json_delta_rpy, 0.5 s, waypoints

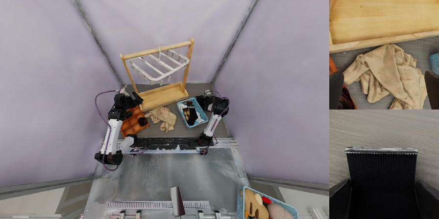R 488 -383 23, 91 27 -30, 28 -96 -3, 72. L 272 245 298, 86 -18 -49, 9 -88 48, 88. Camera -188 4 950, 50 2 -86, -1 -100 -3

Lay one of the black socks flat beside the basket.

{"right": {"position": {"x": -15.1, "y": 0.9, "z": 4.5}, "rotation": {"roll": -1.4, "pitch": 4.9, "yaw": 0.7}, "grip": 0.76}, "left": {"rotation": {"roll": 0.1, "pitch": -0.1, "yaw": 0.0}}}
